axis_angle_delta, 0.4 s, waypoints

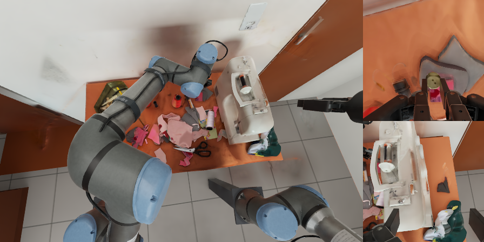R 376 -412 421, 46 0 -89, -1 -100 -1, 88. L 636 -129 81, 13 -2 -99, -17 -98 0, 18. Camera 223 1 806, 28 -4 -96, -5 -100 2

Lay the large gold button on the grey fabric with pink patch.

left position: 0.0 0.0 -1.2; rotation: -0.34 0.04 -0.94 0.1; gripper: 0.0
